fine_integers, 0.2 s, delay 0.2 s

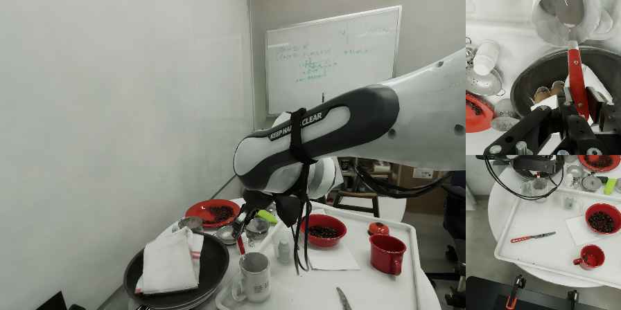R 696 131 189, 47 6 -88, -8 100 2, 17. Camera 392 564 534, 56 -79 -25, -83 -56 -7
69577,13089,18871,-1053,26446,518,1689

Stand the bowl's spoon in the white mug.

69986,12541,17536,-1060,26435,313,12
